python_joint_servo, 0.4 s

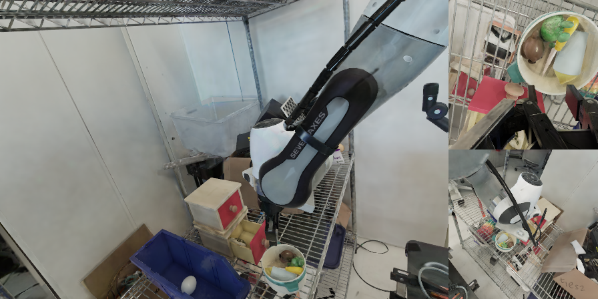R joints -14 32 9 -113 -4 151 -26, 642 -49 127, 12 4 -99, -39 92 -1, 38. Camera 349 346 615, 66 -66 -36, -75 -61 -25
arm.servo_j([-0.247, 0.557, 0.162, -1.976, -0.077, 2.638, -0.450])
arm.gripper.move(0.038)

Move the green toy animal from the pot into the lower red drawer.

arm.servo_j([-0.261, 0.520, 0.168, -2.023, -0.128, 2.568, -0.559])
arm.gripper.move(0.043)
